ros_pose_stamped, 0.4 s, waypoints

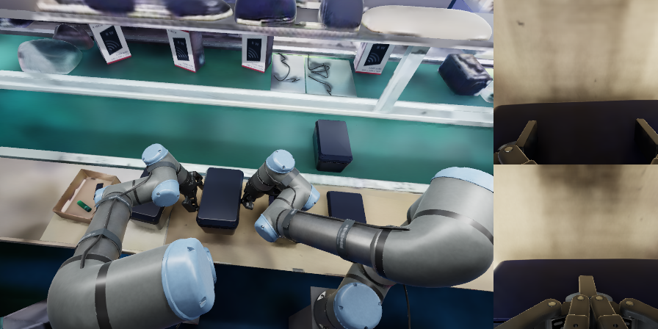R 339 47 113, 0 37 -93, -100 1 1, 0. L 336 208 98, 1 -37 -93, 100 2 0, 88. Camera -117 6 1022, 57 4 -82, 9 -100 2
right_pose: {position: {x: 0.3390, y: 0.0470, z: 0.1135}, orientation: {x: -0.692, y: 0.697, z: 0.135, w: 0.130}}
right_gripper: {position: 0.0000}
left_pose: {position: {x: 0.3365, y: 0.2082, z: 0.0982}, orientation: {x: 0.689, y: 0.700, z: -0.131, w: 0.134}}
left_gripper: {position: 0.0876}

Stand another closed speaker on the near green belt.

right_pose: {position: {x: 0.3643, y: 0.0444, z: 0.1185}, orientation: {x: -0.692, y: 0.696, z: 0.138, w: 0.133}}
left_pose: {position: {x: 0.3623, y: 0.2006, z: 0.0982}, orientation: {x: 0.691, y: 0.697, z: -0.132, w: 0.138}}
